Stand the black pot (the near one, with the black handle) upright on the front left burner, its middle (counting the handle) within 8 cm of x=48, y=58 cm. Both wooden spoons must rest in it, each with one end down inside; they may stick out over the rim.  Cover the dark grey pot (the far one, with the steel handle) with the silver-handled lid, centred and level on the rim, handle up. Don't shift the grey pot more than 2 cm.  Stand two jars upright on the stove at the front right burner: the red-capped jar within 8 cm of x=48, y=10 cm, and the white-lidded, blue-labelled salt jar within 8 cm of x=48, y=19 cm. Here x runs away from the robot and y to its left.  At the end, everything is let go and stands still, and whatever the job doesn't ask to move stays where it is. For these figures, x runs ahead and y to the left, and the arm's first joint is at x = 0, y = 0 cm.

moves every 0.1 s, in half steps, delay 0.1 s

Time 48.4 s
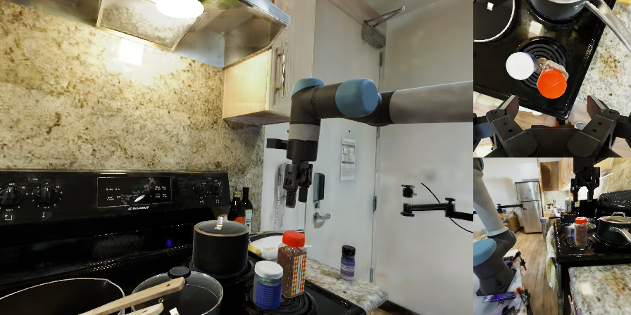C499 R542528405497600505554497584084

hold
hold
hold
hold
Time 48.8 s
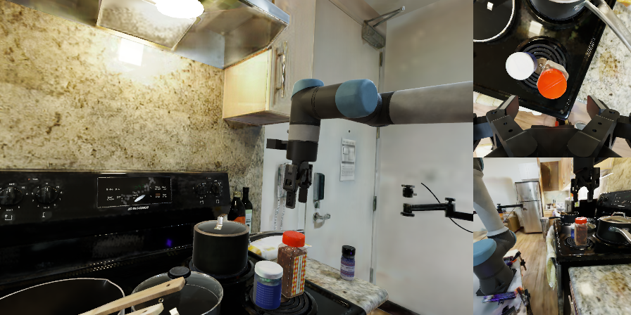C499 R542529405497600505554498584084

done
